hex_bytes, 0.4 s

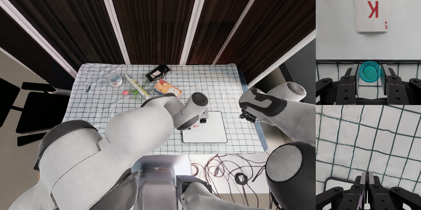R 525 735 245, 0 100 0, 22 0 -97, 1. L 174 776 218, 1 100 -1, 0 -1 -100, 26. Camera 865, 0 92 40, 100 0 0

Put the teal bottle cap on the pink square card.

800800800800800800FF39EB8348E0800800800FEC
